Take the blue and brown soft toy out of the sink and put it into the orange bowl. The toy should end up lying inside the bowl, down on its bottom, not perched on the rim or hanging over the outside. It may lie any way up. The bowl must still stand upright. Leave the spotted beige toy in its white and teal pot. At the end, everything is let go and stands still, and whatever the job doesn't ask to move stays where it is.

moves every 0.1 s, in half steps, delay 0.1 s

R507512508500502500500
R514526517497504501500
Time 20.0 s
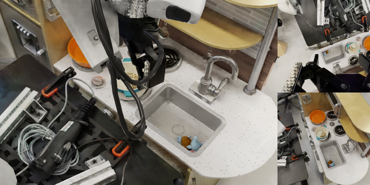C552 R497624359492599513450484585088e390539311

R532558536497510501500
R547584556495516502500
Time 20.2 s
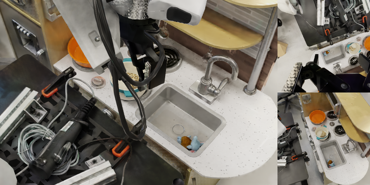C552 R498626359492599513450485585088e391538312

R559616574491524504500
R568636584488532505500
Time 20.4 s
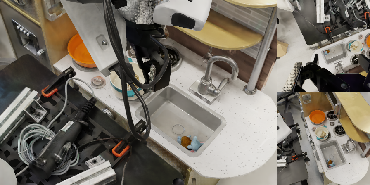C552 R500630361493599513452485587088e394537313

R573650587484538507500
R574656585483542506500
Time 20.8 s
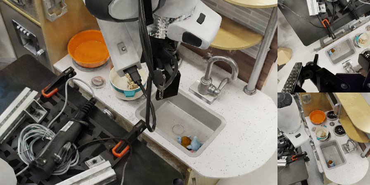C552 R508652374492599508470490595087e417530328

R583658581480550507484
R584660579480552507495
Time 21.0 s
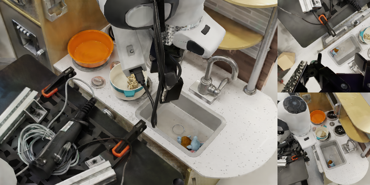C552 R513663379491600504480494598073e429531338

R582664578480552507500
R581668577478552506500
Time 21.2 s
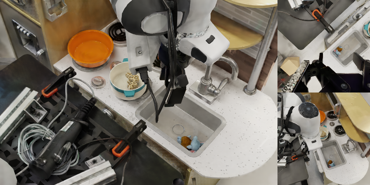C552 R517674384490599500493499600070e440534348

R579670576479552504500
R576672577479552504500
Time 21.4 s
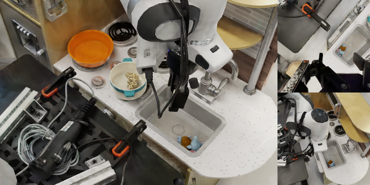C552 R521686389488599497505504600071e451540358

R573676575482550504500
R572676572482550504500
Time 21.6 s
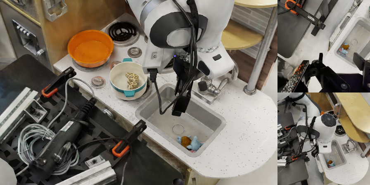C552 R525698393485599493518510598071e460548367

R569680569483548502500
R568680568485546503500
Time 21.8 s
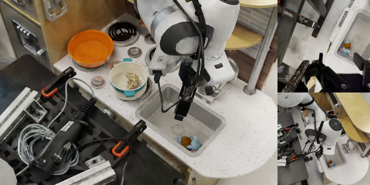C552 R528707397484598491526513596071e465555373

R560680565485540503500
R553678564486538504500
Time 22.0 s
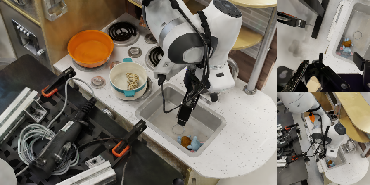C552 R533722401482598488539518590071e473569381

R546658558488530505500
R538640551491526504500
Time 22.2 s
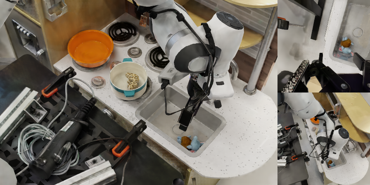C552 R536735405481597487546521586071e477581385

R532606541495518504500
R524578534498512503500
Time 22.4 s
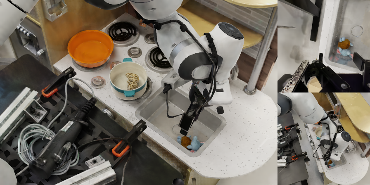C552 R538745407479597485550523583071e479592387

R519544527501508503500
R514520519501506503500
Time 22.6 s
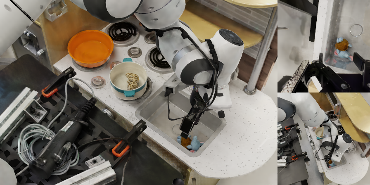C552 R539751409479597485552524582071e480599388

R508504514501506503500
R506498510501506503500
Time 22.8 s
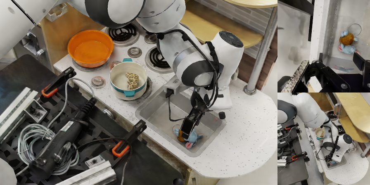C552 R540753410479597485552524582071e481602389

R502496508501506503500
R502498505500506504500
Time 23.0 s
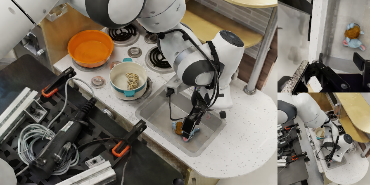C552 R540753411479597485552524582071e481602389

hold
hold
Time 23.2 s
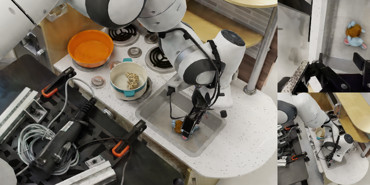C552 R540753411478596485553524581071e481602388

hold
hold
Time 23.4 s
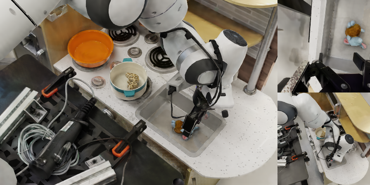C552 R541752411478596485553525581071e481602388

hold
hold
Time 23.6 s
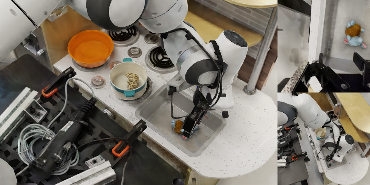C552 R541753411477596485554525581071e481603388

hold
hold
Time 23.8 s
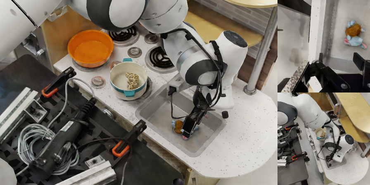C552 R541753411477596485554525581071e481603388

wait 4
R495498513503500495500
R490496526508500491500
R482496556518502476500
R474494575526502462500
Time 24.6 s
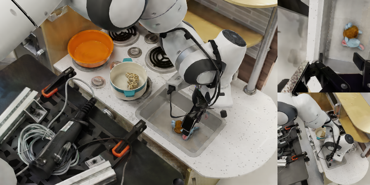C552 R541754414479597488555522581071e481603389

R467512571528502458500
R463526557526500457500
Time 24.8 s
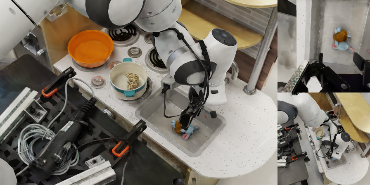C552 R540755421488599496558510581071e480602390

R474552527517498470500
R486574504508496482500
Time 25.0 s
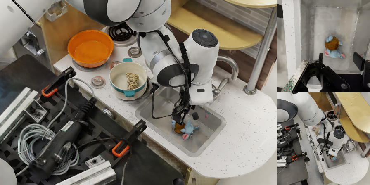C552 R537758427498600503559499580071e478602391

R500582491503496490500
R513584493502494492500
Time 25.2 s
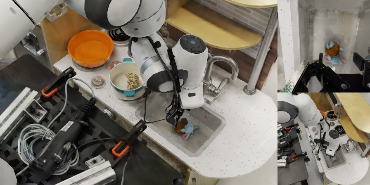C552 R535762427500600504560496580071e478605392

R518566501502494492500
R519552506504494493500
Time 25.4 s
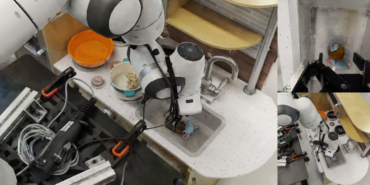C552 R534768426501600504560497580071e478610392

R518534508504494493500
R518520505504494493500
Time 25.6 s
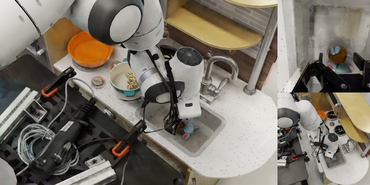C552 R535772427501600504560496580071e479614392

R516512504503496495500
R512506502503496495500
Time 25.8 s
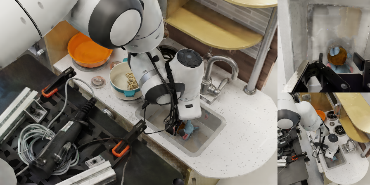C552 R535773427501600504560496580071e479616392

R511504501503496495500
R509504500503496495500
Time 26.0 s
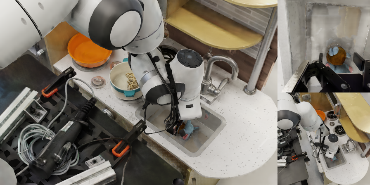C552 R536773427502600504560495580070e479616392

R508504498503494495500
R505504498502494497500
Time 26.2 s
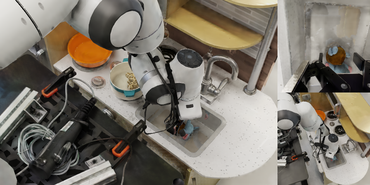C552 R536773427502600505560495580070e479616392

R504504497
hold
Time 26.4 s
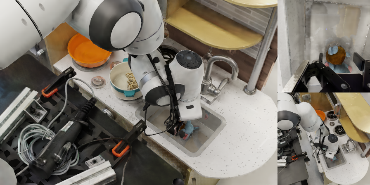C552 R536774427503600505559494581070e479617392

hold
hold
